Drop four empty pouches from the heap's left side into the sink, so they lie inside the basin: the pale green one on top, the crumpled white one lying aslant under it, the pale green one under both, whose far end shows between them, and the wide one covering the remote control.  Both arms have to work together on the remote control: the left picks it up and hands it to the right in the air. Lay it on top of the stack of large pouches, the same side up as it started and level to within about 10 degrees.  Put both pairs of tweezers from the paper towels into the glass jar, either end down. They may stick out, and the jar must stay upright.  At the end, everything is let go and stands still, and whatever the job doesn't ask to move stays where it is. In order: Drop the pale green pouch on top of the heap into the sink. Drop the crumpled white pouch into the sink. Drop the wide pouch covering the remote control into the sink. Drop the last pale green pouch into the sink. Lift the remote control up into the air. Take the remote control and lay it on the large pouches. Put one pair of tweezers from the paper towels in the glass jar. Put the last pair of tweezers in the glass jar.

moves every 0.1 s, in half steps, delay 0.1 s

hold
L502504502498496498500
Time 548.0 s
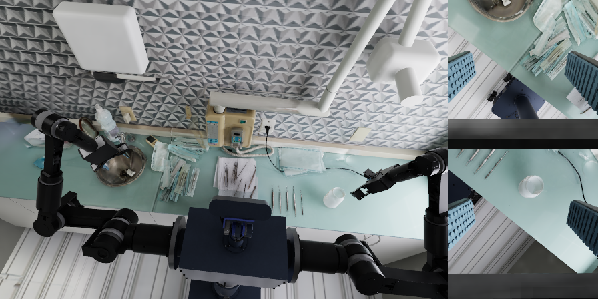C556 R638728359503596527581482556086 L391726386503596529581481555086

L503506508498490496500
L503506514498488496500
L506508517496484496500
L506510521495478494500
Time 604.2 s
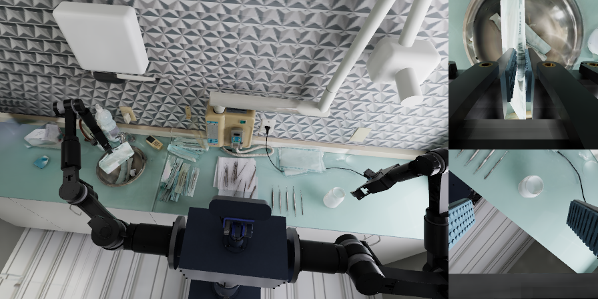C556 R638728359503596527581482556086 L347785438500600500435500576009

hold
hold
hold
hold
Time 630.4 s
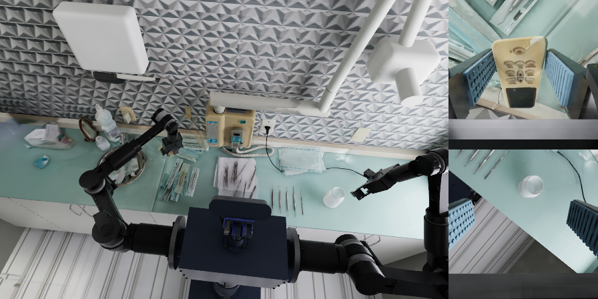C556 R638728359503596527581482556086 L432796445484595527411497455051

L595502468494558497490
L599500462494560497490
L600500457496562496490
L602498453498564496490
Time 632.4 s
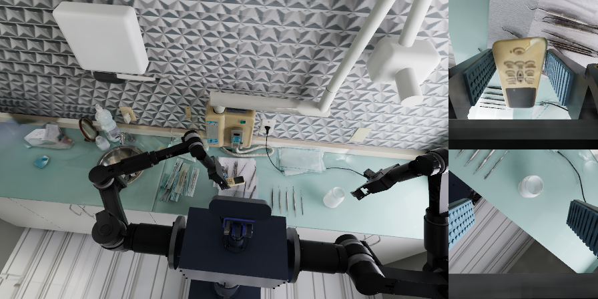C556 R638728359503596527581482556086 L507790395537593507482499598051

hold
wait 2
R497500506500498500500
R488502521498492498500
R474506543498484496500
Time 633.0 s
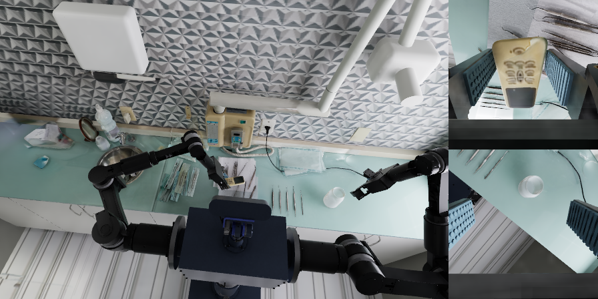C556 R638728360503596526579482558086 L507790395537593507482499598051

R456512565496474496500
R438522583494468497500
R419536595492464499500
R396554599492458501500
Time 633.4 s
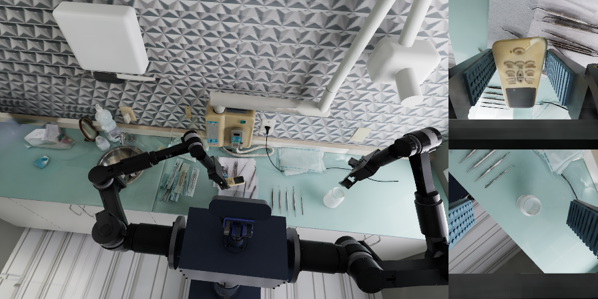C556 R627731375500597524566482573086 L507790395537593507482499598051

R374572600492454503500
R351588592490450505500
R331604580489450509500
R317616559489452513500
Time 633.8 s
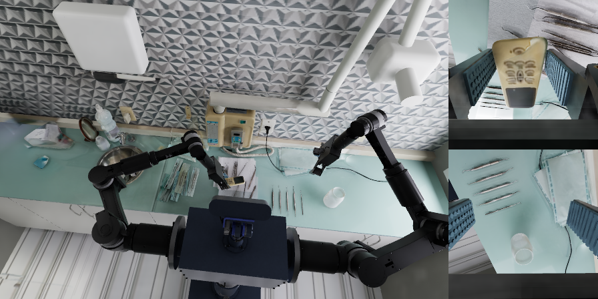C556 R594750399488598515532489594086 L507790395537593507482499598051

R307622538492454517500
R303620517492456521500
R306612494490462521500
R319600477492468521500
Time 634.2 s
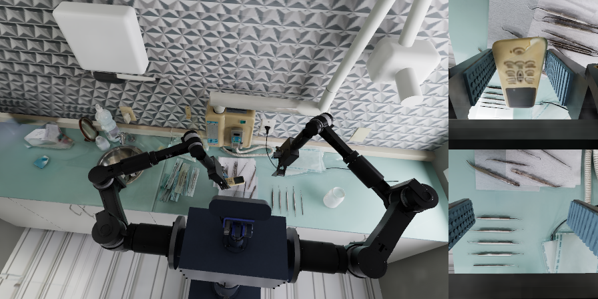C556 R558772404473596505505496600086 L507790395537593507482499598051

R340584468494472519500
R370564465494478517500
R402544468495484513500
R444526480499492508500
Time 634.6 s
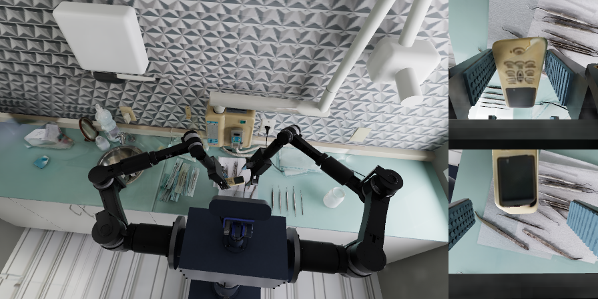C556 R526788399461592494485500599086 L507790395537593507483499598051

R479510492
R496502498
hold
hold
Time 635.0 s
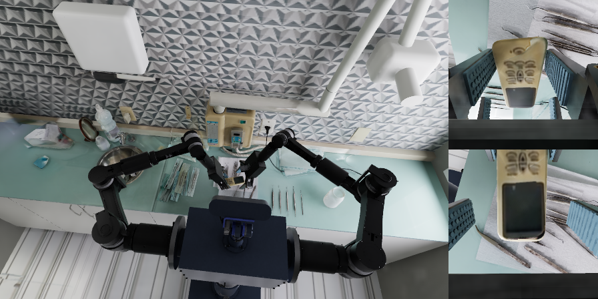C556 R521790397458591493483500599086 L507790395537593507483499598051

hold
R500500500500500500493
R498500500500502500493
R498500500500502500486
R500500500500500500486
R500500500500500500486
